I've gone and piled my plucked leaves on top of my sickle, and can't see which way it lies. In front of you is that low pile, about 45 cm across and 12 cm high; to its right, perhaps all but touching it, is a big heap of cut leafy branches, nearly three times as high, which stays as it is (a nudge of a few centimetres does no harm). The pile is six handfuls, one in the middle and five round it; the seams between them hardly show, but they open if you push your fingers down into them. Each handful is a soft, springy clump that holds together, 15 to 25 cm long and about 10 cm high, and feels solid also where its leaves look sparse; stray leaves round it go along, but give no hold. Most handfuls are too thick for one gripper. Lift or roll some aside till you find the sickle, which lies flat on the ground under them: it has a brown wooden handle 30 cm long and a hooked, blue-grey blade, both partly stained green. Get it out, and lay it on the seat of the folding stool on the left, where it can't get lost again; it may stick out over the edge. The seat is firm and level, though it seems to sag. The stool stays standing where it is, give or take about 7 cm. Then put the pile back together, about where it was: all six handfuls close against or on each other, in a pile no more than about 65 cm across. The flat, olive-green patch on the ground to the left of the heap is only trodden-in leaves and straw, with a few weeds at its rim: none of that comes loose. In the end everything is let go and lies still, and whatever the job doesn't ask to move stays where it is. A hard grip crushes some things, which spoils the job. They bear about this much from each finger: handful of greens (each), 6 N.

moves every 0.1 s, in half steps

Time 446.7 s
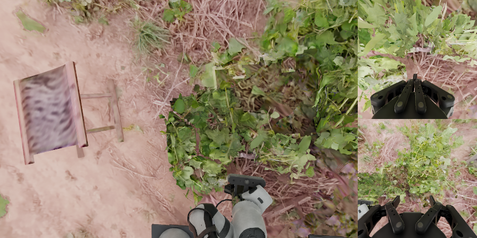C580 R622629219502588547600496502090e605586069 L523738193501599517600500492000e501573149

L500506504
L500506504
L500506504
L500506504
L500506504
L488520512511506511500
L476532520521512522500
L469538533530516527500
L472542541534518527500
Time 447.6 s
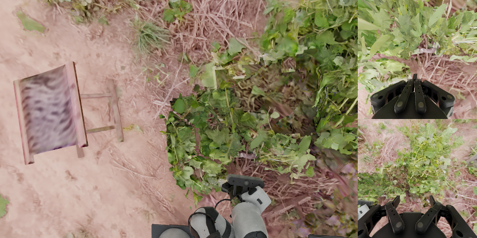C580 R622629219502588547600496502090e605586069 L518740194493597524599510488000e509577143

L475536559535514519500
L472528577534510512500
L471516590528504505500
L474506593522498498500
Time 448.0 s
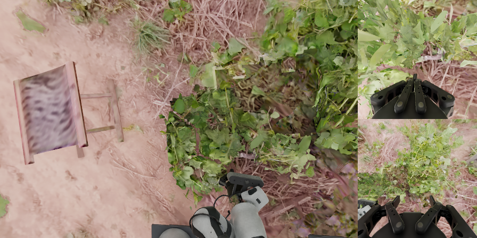C580 R622629219502588547600496502090e605586069 L514743204488591540597519484000e521587136

L483498593518492492500
L491494589514488486500
L493490590512488486500
L492490592511488485500
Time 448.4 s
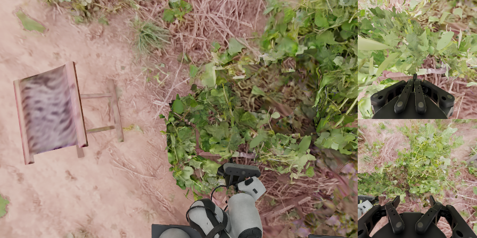C580 R622629219502588547600496502090e605586069 L514742216491588546598515490000e523591141

L484492597509486489500
L472494603506486490500
L471494607506486492500
L500500500500500500500
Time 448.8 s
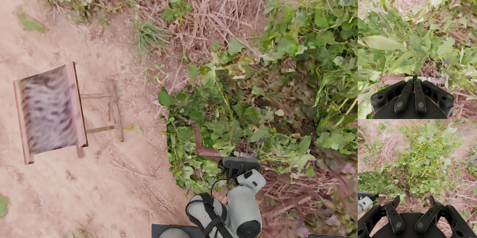C580 R622629219502588547600496502090e605586069 L515740223493587548599512494000e522591146

L500500500
L501504481
L500504480
L495502487
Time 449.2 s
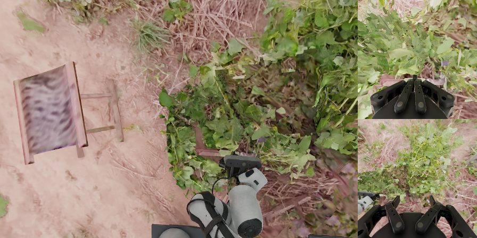C580 R622629219502588547600496502090e605586069 L516740223493587548599512492001e522591146

L489502489
L489502491
L489502491
L490502492
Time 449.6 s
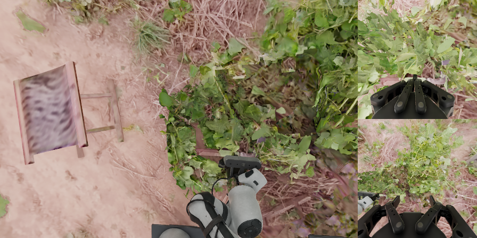C580 R622629219502588547600496502090e605586069 L515740222493587548599512492001e522591146

L494500493
L497500497
hold
hold
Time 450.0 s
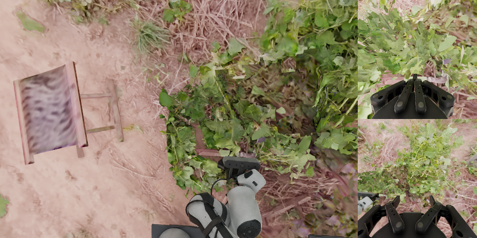C580 R622629219502588547600496502090e605586069 L514740222492587548599513492001e522591146

hold
L508502490492512499500
L517506479483526499500
L523510471476538501500
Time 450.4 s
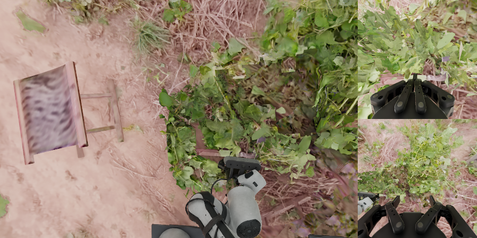C580 R622629219502588547600496502090e605586069 L515742220494589545598514486001e521590147

L528506468470546500500
L533500468468548500500
L537494468466548499500
L541490474468550498500
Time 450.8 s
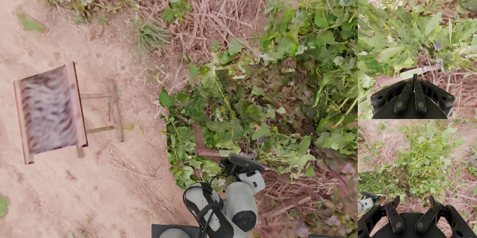C580 R622629219502588547600496502090e605586069 L517746215500595532592513463001e514587157

L546490482470550499500
L549492497474552500500
L548496509478554502500
L551498519482556501500
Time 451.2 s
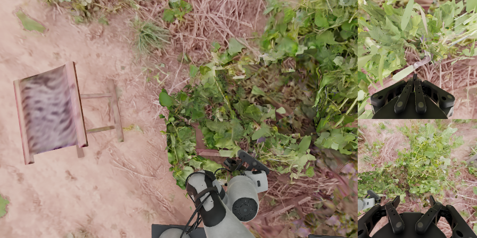C580 R622629219502588547600496502090e605586069 L522747211504598518580507440001e503583167

L548500524484556502500
L547500528486556503500
L548500531486556503500
L551500530487550499500
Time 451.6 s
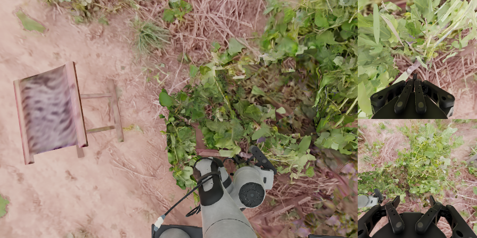C580 R622629219502588547600496502090e605586069 L528749212505600506559502419001e493583176

L554500531489542495500
L567500526493526486500
L580500522495514476500
L588500517496506472500
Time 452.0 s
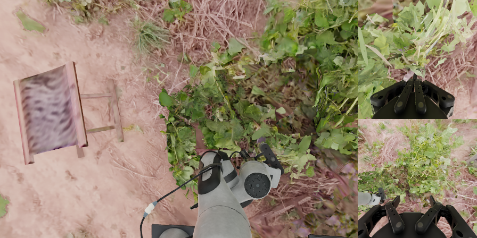C580 R622629219502588547600496502090e605586069 L535748213510599501552496414001e488585181

L594498518496502468500
L598494519497500466500
L601492522497498464500
L594490524499496465500
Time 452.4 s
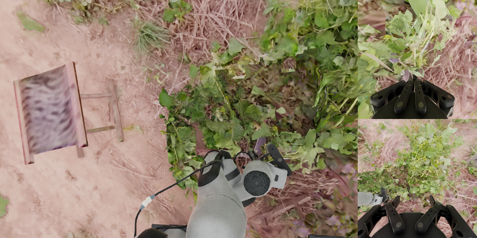C580 R622629219502588547600496502090e605586069 L546748211523597499551487415001e484589187

L585490524499496467500
L555490525501484481500
L525488528504472495500
L502484527508460508500
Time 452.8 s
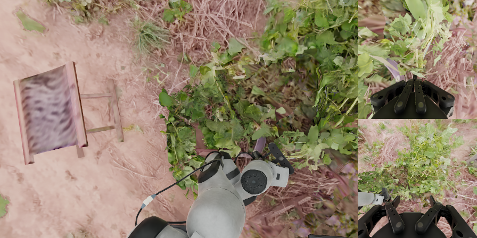C580 R622629219502588547600496502090e605586069 L551750211529596500558482420001e486592188

L491478522511456515500
L484468517512454518500
L479458513514452519500
L472456510511452520500
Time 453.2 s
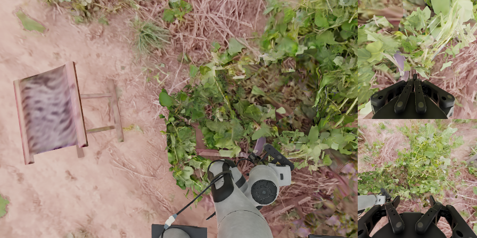C580 R622629219502588547600496502090e605586069 L547751213517598510576493436001e500589177

L463460506509452521500
L459466505507452520500
L460470503507452520500
L460476503507452520500
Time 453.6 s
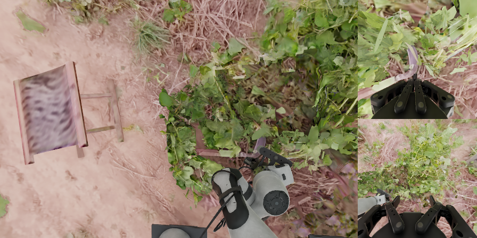C580 R622629219502588547600496502090e605586069 L540749213501599516590506457001e509586163

L462478504507452520500
L465484507512452518500
L467488512517454516500
L468498519522456516500e551526428
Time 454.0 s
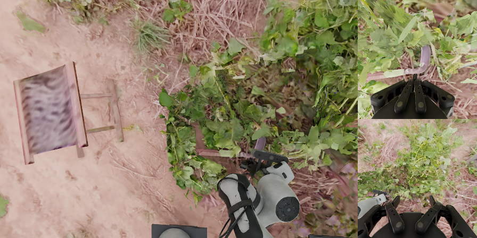C580 R622629219502588547600496502090e605586069 L534746214486597521597518481001e516586151

L468510526526458515500e560542429
L465518531528460516500
L467522538530460517500
L471522544532460517500
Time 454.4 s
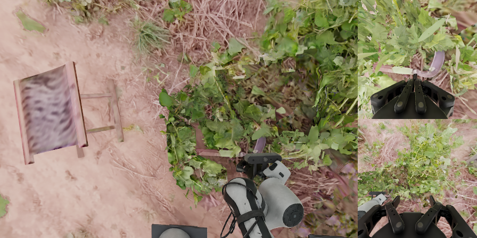C580 R622629219502588547600496502090e605586069 L527747216473592529596526507001e523591140

L475522546532460517500
L475518550528468516500
L471516553523476512500
L465510557517484507500
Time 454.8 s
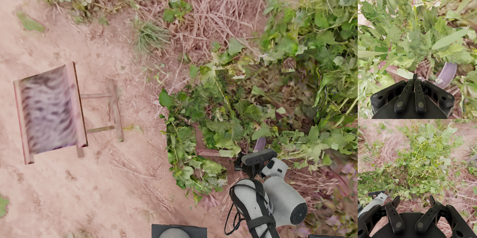C580 R622629219502588547600496502090e605586069 L523748221462585535592530526001e530599132

L458506559511488505500
L457502558507492503500
L457500558506492500500
L454500559506494500500
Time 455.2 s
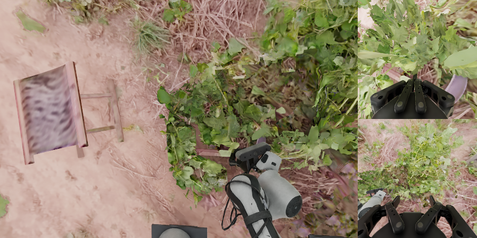C580 R622629219502588547600496502090e605586069 L516747227458583537590530532000e532603133

L451502562506494500500
L446504562506494500500
L442504562508496501500
L438502565508496501500
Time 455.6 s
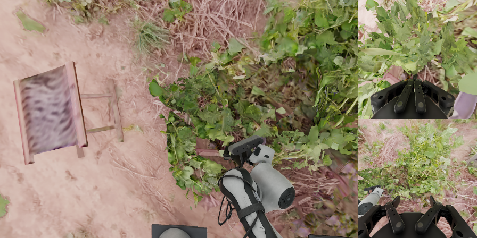C580 R622629219502588547600496502090e605586069 L509746235457582538588528538000e532604137

L440502562507496503500
L446502558506496502500
L450502553506498502500
L480502533500506500500
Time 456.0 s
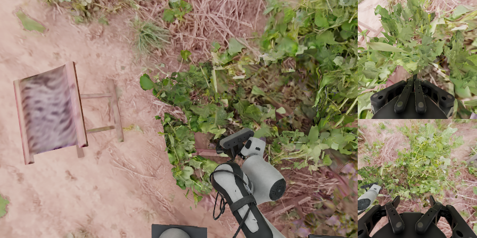C580 R622629219502588547600496502090e605586069 L503745240455580540587528542000e532606141

L505500513494514498500
L538498487488526493500
L561494467480532490500
L555494462480528490500
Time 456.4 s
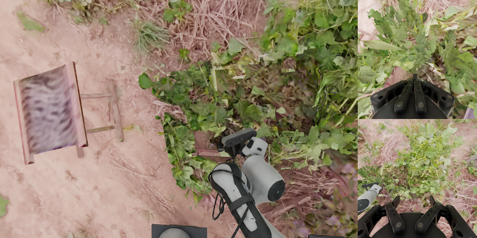C580 R622629219502588547600496502090e605586069 L507745241460582542590527533000e532605141

L562488450478528486500
L569484442476532486500
L555486451479526487500
L556486454478532486500
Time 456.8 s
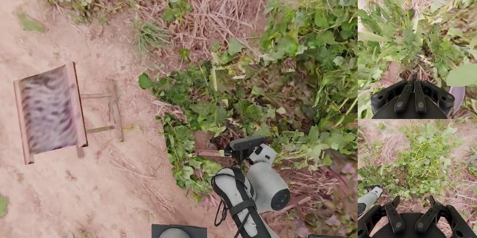C580 R622629219502588547600496502090e605586069 L516744235469586540595525520000e528598141

L556484458478538484500
L543488468482532486500
L543486470482532486500
L542486472482534486500
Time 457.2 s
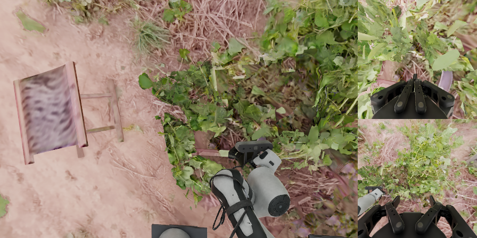C580 R622629219502588547600496502090e605586069 L522743231479590538598522504000e524593145

L546486472482534486500
L536486476486526488500
L532484481488524488500
L528484484489522491500
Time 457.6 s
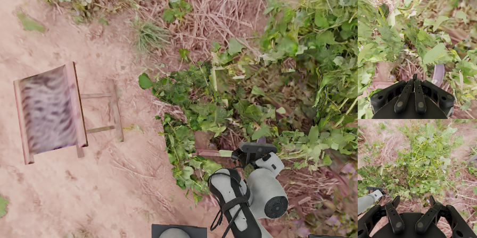C580 R622629219502588547600496502090e605586069 L526743228486593535598518492000e519589149

L528484484489522491500
L528484484490522492500
L528484485491522490500
L528484485491520490500
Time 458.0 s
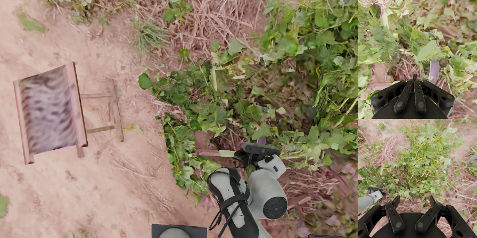C580 R622629219502588547600496502090e605586069 L529743226491594533598515484000e517587151

L525484487490518492500
L519484491492514492500
L515482495496512494500
L512482498496510494500
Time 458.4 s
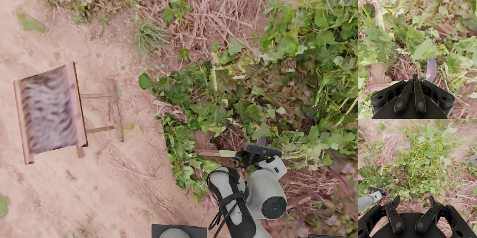C580 R622629219502588547600496502090e605586069 L531742225493595532597513480000e515586153

L510484498498508495500
L508486497497508497500
L508486497497508497500
L505486498497506497500
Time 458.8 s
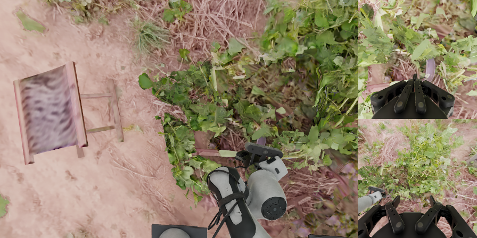C580 R622629219502588547600496502090e605586069 L532742225495595531597513478000e514585154

L503488499
L501494498
hold
L502504496
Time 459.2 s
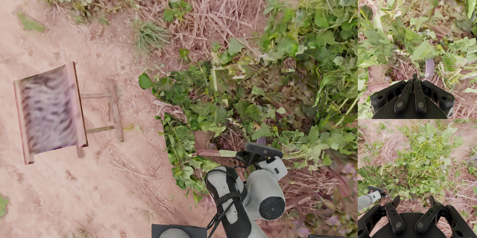C580 R622629219502588547600496502090e605586069 L532740225497595530597511477000e511583155

L503506499
L502506501
L501504503
L500504504
L500504504
L500504504
L500504504
L510518517512498498500
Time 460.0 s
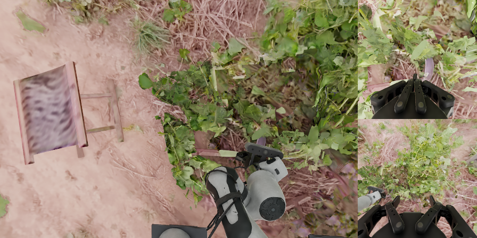C580 R622629219502588547600496502090e605586069 L532740224497595530597511476000e512584154

L522534531521494496500
L532548543533492494500
L538562550539490495500
L534556564536492497500
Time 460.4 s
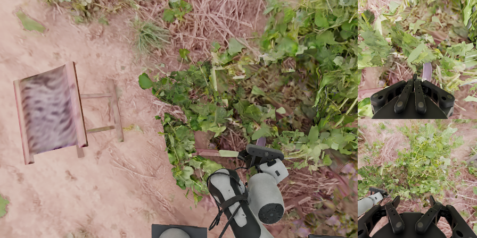C580 R622629219502588547600496502090e605586069 L536744228499591541598510480000e521592150

L529546577531494498500
L519526590524496499500
L510506597518496499500
L503494597513496499500
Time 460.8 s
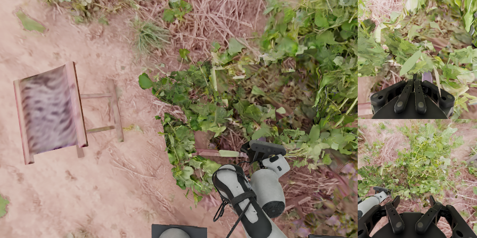C580 R622629219502588547600496502090e605586069 L538748237499586551598512482000e530604147

L505492593512496498500
L502496590510496498500
L501500587511498500500
L499502586510500502500
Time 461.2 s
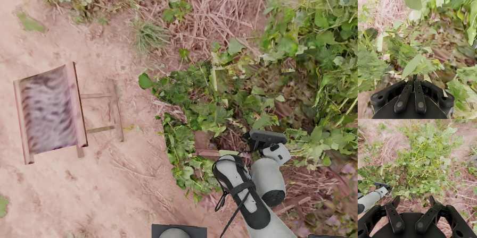C580 R622629219502588547600496502090e605586069 L539746249500583555598511484000e530607152

L499502586509500504500
L498502577507502503500
L496502568505504504500
L492500529496516509500
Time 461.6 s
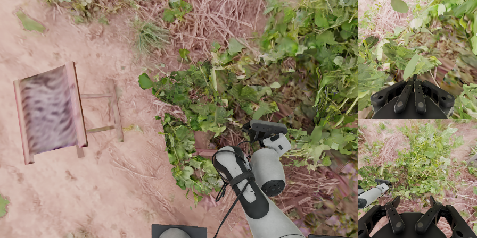C580 R622629219502588547600496502090e605586069 L539745258500582558598512483000e529609156

L487496495489526515500
L484490465482534518500
L484480444477538519500
L479472426473540519500
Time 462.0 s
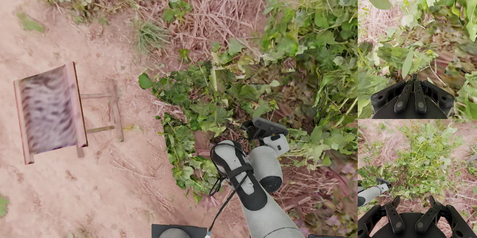C580 R622629219502588547600496502090e605586069 L538746256502585553592519466000e526606160

L474466418470542520500
L467464417469542517514
L464464420468544515500
L457466426469544511509
